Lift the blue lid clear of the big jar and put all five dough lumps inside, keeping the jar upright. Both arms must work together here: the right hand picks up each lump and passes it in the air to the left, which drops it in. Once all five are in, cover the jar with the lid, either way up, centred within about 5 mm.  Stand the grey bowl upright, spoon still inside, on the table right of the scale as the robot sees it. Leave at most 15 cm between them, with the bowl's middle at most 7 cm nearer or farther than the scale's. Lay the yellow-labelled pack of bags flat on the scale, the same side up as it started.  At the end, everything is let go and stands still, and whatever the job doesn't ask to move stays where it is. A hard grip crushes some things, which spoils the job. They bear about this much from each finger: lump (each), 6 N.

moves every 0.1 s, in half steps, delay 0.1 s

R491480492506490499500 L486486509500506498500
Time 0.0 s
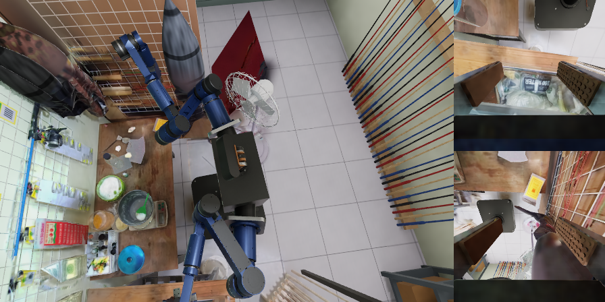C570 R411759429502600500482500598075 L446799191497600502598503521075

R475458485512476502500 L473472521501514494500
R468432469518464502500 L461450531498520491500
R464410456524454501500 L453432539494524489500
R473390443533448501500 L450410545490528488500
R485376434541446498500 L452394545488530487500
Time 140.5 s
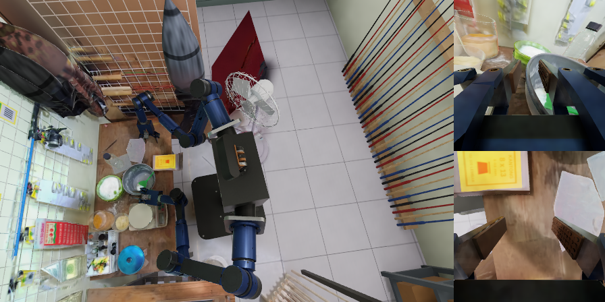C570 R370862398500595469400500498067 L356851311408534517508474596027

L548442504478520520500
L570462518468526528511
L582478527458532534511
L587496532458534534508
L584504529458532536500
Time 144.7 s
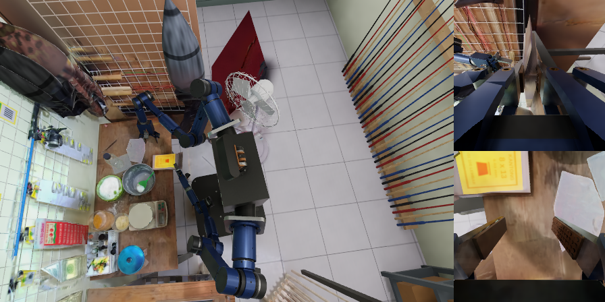C570 R370862398500595469400500498067 L409874364449510585505599491012

hold
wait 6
L514492503
L526486503
L534472493502498502490
L542458486
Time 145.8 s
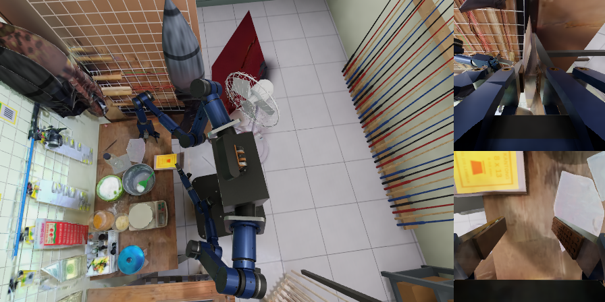C570 R370862398500595469400500498067 L413873364448511585505599491012

L546460456505494517490
L545462428510490533490
L552470417509490535490
L553468413509488537490
L528486451504492521490
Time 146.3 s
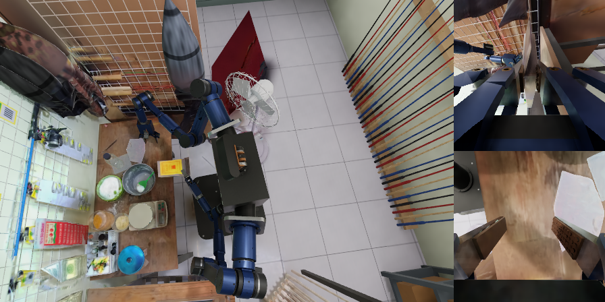C570 R370862398500595469400500498067 L426860346441488580479598499012

L508504489
hold
hold
L501492484503496505490
L503488466505492507490
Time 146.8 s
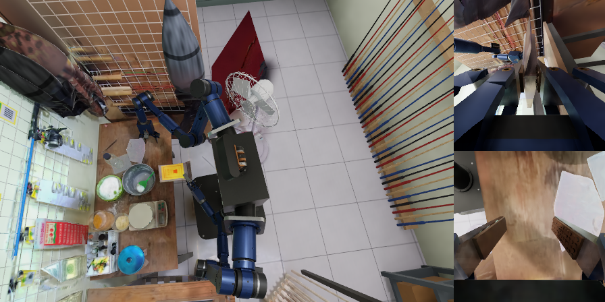C570 R370862398500595469400500498067 L427860344440486579477597499012

L506486448506488511490
L507480434509486514490
L506478422512482513490
L500476408512478513490
L478482408509474504490
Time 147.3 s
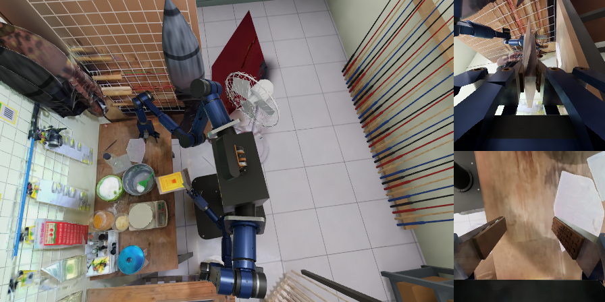C570 R370862398500595469400500498067 L428853326432472567466594505012

L455486409509470494490
L442488413509470486490
L435492417508470481490
L425494429504470478490
L417498444501472474490
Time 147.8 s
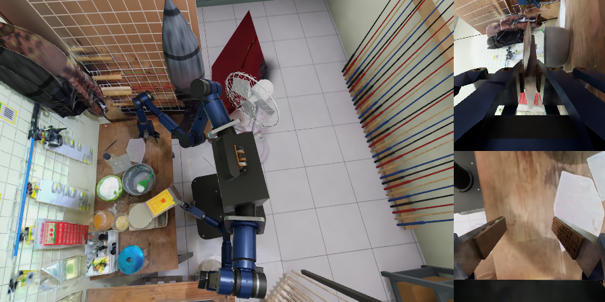C570 R370862398500595469400500498067 L414851303413476543475597503012

L420500453502474472490
L421502455500476471490
L433500468499480477490
L444500476500484482490
L458502483499488485490
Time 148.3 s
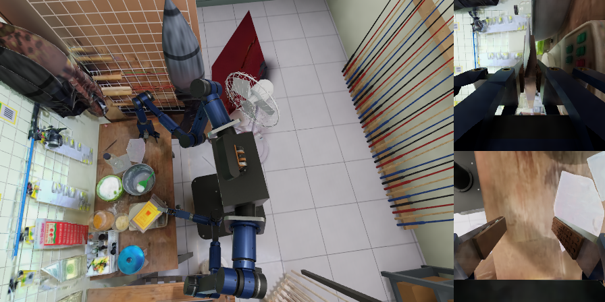C570 R370862398500595469400500498067 L394852290402500521500600500012

L470500488498492491490
L485500495
L496498499
hold
hold
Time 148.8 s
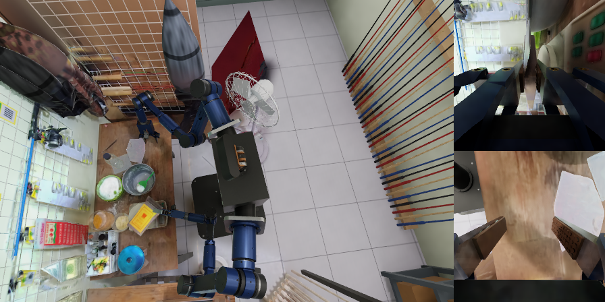C570 R370862398500595469400500498067 L389853288402507516507600500012

L495510505
L488522508
L491524506
L495524505
L499522504
L500518500
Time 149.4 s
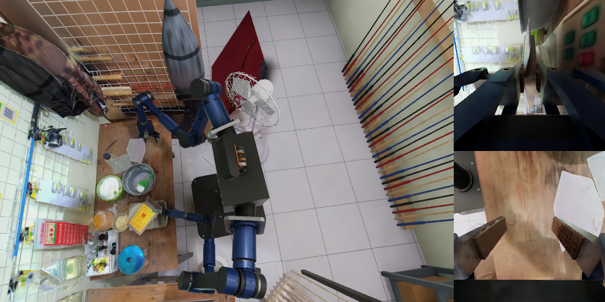C570 R370862398500595469400500498067 L387858289401507516506600499012

L500510500500500500521
L502504500500500500521
L502502500500500500518
L500500500500500500505
L517500497
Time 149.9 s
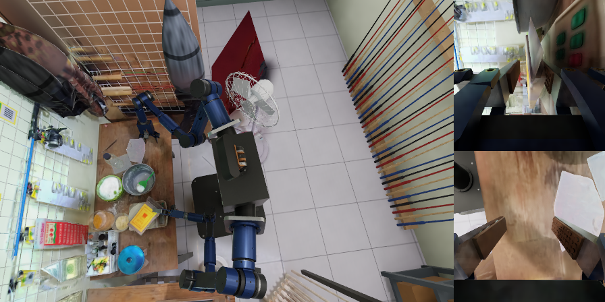C570 R370862398500595469400500498067 L387860289401506516506600499031

L534500493
L555502491
L570502488
L571498490
L569492492
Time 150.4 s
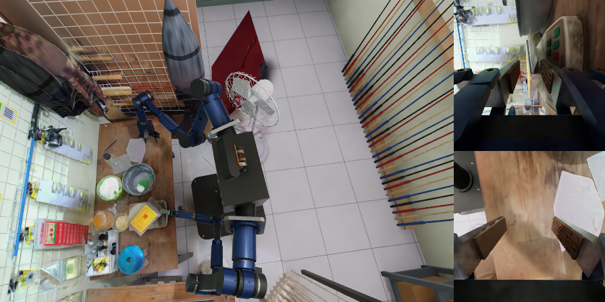C570 R370862398500595469400500498067 L400860288402506516506600499031

L545482501
L519474508
L507484506
hold
hold
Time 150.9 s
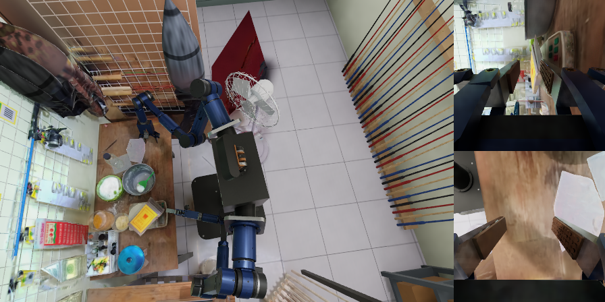C570 R370862398500595469400500498067 L408855289402506516506600500031

hold
hold
hold
hold
hold
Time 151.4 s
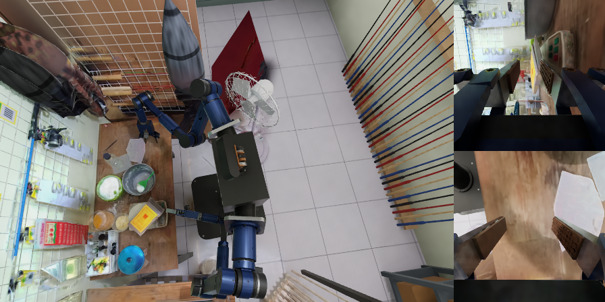C570 R370862398500595469400500498067 L408855289402506516506600500031

hold
hold
hold
hold
hold
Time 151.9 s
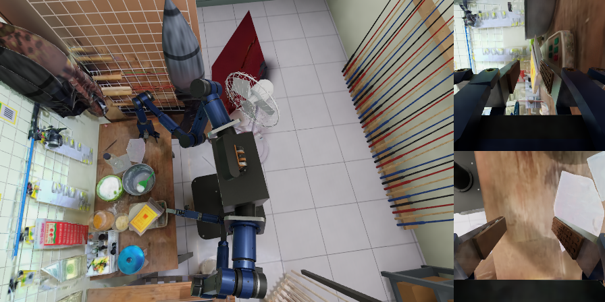C570 R370862398500595469400500498067 L408855289402506516506600500031

hold
hold
hold
hold
hold
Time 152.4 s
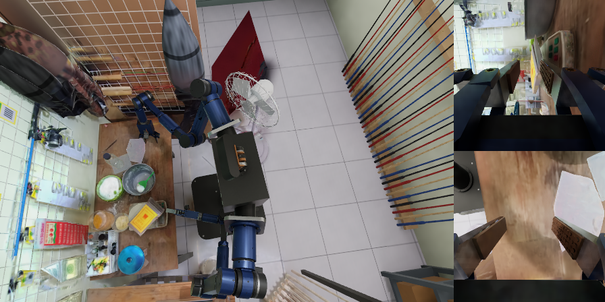C570 R370862398500595469400500498067 L408855289402506516506600500031

done
